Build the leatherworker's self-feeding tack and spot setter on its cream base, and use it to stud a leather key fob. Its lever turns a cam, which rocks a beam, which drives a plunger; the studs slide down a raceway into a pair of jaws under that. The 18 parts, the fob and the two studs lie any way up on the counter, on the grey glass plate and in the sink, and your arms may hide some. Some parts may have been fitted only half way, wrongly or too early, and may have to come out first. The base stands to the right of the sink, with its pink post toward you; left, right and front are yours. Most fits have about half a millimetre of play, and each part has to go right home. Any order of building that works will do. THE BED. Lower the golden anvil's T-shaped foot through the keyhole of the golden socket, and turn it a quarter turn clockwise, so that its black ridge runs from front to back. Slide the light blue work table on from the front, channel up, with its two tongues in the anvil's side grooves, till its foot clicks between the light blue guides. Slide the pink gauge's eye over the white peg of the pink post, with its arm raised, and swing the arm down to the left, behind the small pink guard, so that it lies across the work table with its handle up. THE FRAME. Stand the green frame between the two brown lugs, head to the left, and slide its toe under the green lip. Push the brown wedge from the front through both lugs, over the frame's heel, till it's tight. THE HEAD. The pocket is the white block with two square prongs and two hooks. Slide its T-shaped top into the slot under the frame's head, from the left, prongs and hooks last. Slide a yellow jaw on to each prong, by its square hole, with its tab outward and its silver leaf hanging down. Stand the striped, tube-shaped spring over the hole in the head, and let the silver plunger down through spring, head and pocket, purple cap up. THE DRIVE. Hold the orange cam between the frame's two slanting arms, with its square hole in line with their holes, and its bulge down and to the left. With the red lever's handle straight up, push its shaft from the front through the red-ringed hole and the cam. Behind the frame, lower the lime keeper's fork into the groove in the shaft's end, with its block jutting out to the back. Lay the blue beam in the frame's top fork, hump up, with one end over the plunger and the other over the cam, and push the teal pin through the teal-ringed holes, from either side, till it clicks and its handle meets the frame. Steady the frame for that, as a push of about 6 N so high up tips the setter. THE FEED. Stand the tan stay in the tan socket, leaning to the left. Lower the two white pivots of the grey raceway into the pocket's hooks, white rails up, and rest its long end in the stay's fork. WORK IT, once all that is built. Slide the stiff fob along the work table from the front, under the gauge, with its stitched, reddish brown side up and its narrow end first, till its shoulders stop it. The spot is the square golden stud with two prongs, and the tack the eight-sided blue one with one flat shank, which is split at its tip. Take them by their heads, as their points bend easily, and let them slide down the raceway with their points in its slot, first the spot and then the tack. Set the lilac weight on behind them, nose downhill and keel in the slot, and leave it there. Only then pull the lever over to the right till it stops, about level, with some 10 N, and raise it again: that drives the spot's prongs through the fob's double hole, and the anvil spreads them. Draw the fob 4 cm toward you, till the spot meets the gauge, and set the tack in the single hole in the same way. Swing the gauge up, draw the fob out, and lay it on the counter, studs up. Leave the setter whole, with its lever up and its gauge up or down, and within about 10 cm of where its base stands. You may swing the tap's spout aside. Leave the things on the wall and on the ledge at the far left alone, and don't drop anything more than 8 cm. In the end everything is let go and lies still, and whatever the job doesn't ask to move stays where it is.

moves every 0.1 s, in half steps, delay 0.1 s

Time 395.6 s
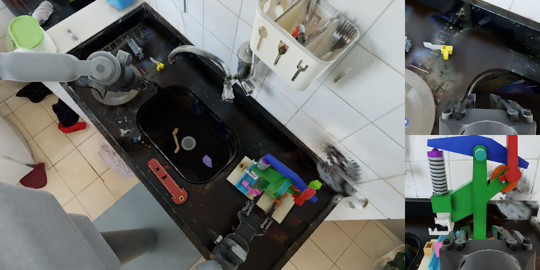C570 R555701271562534571575501434044e532623147 L457714379537586535586482452029e344629344

L476516539505498509500
L477518551507498510500
L474520563508496512500
L486512543507498507500
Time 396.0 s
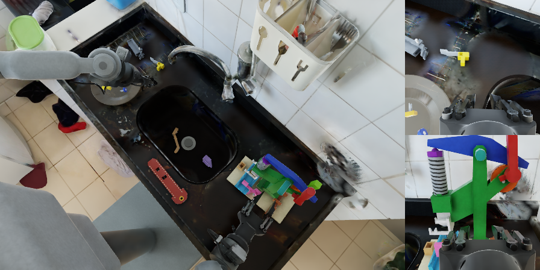C570 R555701271562534571575501434044e532623147 L451718389530587539588490453029e344629344

L493510537504498504500
L497508535504498504500
L499506537504498504500
L500504530
